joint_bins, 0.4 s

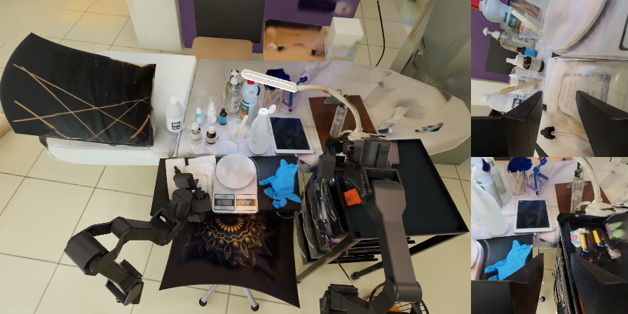R joints 1 71 75 -44 0 0, 357 -296 291, 76 2 -65, 2 -100 -1, 26. L joints -33 90 22 44 -19 62, 347 148 86, 90 -20 -39, -43 -25 -87, 32. Camera -129 0 987, 56 2 -83, 8 -100 3

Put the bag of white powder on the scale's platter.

128 128 128 128 128 128 81 114 124 111 124 114 170 95
